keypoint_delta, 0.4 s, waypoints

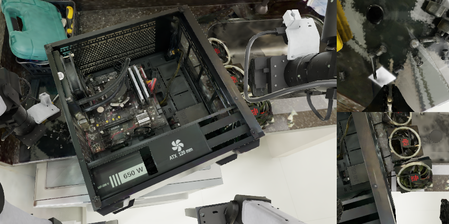R 239 409 253, -6 88 47, 99 0 13, 94. L -348 705 197, -7 99 -8, 81 1 -59, 7. Camera 725, 6 92 38, 100 -7 0

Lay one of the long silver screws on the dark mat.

R500500500 L499500499501500506508501501
